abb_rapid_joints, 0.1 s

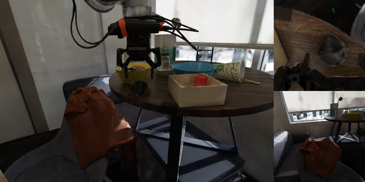R joints -20 3 -14 -110 0 113 -57, 473 -320 60, -2 0 -100, -40 91 0, 86. Camera 67 -609 209, 75 56 -36, 58 -81 -5
MoveAbsJ [-20.2,3.3,-13.9,-110.1,0.1,113.2,-56.8], vmax, fine, tool0;
g_MoveTo 86.2;

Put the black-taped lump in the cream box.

MoveAbsJ [-20.3,3.0,-13.9,-113.3,0.7,117.0,-57.2], vmax, fine, tool0;
g_MoveTo 86.4;
